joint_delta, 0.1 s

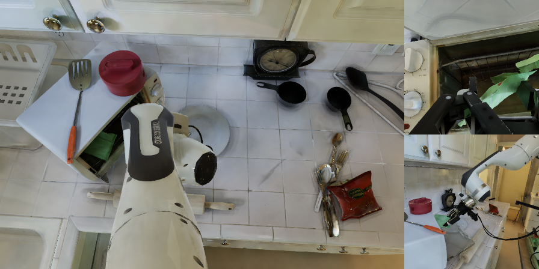R joints 19 10 -5 -127 105 156 -117, 625 181 137, 58 53 -62, -62 78 9, 52. Camera 261 16 887, 41 -3 -91, -8 -100 -1

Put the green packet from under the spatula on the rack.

R505586508586554503455490
